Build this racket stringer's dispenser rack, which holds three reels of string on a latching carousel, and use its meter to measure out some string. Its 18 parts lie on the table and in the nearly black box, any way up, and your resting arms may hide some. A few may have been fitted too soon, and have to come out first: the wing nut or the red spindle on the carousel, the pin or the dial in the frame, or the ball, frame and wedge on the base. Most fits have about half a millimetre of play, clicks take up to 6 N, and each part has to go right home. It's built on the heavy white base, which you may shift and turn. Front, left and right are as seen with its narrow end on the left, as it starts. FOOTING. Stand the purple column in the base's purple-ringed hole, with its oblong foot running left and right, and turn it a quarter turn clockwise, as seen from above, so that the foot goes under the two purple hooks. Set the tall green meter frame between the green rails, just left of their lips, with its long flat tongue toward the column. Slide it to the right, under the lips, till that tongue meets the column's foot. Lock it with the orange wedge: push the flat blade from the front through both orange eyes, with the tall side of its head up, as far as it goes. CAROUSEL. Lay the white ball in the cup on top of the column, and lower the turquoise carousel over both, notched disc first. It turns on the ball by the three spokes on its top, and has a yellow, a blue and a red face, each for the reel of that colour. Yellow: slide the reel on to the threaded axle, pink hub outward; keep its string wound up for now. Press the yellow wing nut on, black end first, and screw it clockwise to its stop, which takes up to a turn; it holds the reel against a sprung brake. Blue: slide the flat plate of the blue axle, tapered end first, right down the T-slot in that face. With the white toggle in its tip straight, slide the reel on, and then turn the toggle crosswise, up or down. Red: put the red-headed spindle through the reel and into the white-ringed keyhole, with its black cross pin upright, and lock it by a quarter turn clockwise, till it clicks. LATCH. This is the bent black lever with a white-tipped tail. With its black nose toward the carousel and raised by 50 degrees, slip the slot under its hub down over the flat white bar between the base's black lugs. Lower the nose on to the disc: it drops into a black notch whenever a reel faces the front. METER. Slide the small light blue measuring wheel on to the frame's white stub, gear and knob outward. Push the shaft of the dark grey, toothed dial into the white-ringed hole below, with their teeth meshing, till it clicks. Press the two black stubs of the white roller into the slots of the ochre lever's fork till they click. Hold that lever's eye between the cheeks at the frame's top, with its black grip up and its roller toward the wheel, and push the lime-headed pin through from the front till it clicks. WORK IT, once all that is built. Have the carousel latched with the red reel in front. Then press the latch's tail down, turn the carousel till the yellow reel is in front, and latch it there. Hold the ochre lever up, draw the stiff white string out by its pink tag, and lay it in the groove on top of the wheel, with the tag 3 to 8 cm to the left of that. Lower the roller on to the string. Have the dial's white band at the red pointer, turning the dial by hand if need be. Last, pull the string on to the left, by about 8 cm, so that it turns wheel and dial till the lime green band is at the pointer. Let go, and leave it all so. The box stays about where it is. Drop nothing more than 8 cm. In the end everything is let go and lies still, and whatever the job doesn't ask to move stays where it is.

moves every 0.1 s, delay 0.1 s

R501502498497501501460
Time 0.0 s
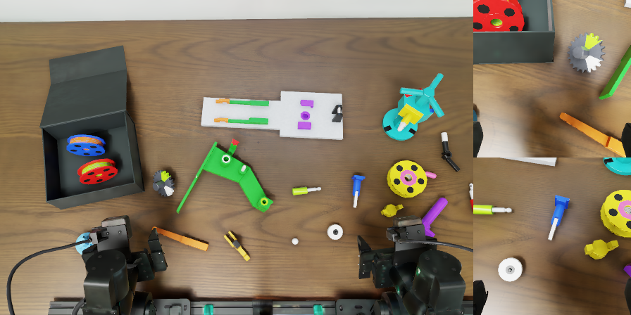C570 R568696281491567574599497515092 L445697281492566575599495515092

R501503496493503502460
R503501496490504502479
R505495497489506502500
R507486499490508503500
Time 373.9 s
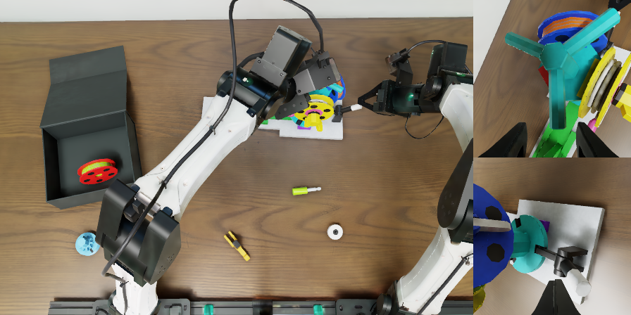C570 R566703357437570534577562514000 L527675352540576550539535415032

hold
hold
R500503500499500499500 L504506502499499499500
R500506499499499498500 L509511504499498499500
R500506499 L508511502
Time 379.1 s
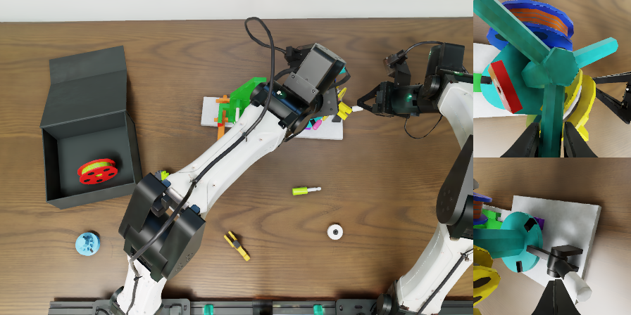C570 R566705357437571532577561515000 L540681348540577550589455497016

R500471508506501499500 L508499503490479486500
R505490500501502499500 L507498503490480487500
R506500497498503500500 L505498503492484490500
R504499498 L506498504492483489500
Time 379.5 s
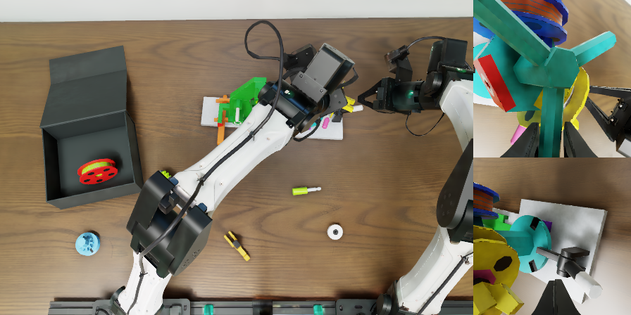C570 R565702358437571533577561516000 L543681349540577550581445519016

R504498499 L507498505492481488500
R502496500 L508497506491480487500
R502496500 L508497507490479487500
R502496500 L507497508490479487500
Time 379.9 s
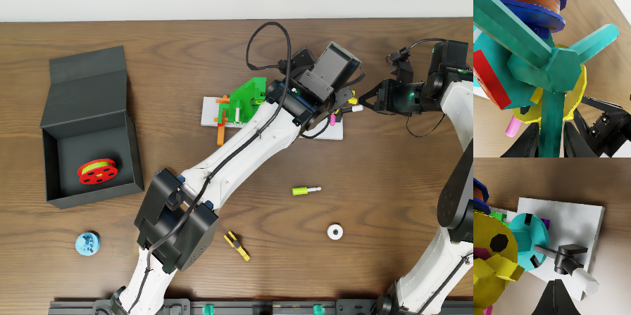C570 R566702357437571532577562514000 L546681349540577550572440535016

R502496501 L507497509491479487500
R501496501 L500497514492480488500
R501496501 L494497517493481490500
R501496501 L491497515495486493500
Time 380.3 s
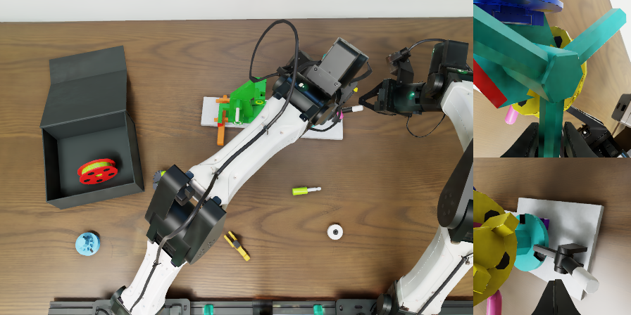C570 R566702357437571532577562513000 L549681352540577550554436555016

R501496501 L493497513496488493500
R501496501 L492497514497489494500
R500496501 L493497514497489494500
R500496501 L492497513497490495500
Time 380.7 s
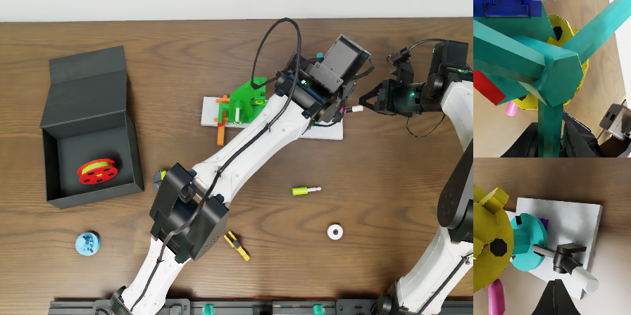C570 R566702357438571532578562513000 L549681353540577550545436563016

R500496501 L492497512497491495500
R500496501 L492497512498492496500
R500498500 L494497509499494497500
L496497506500496498500
